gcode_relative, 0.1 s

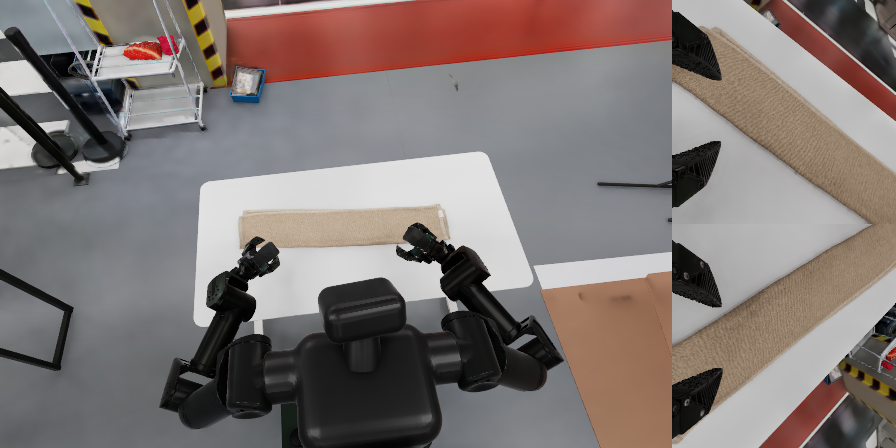R 469 -224 97, 66 33 -67, 69 -63 37, 68. L 490 242 75, 67 -30 -68, -71 -54 -45, 68. Camera -124 46 1348, 47 -3 -88, -11 -99 -2

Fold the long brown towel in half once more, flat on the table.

T1 G91 G1 X2.5 Y-3.6 Z-7.3 A-3.2 B2.5 C2.0 S59.9
T2 G91 G1 X3.3 Y-4.4 Z-4.1 A2.8 B2.1 C-2.2 S59.9
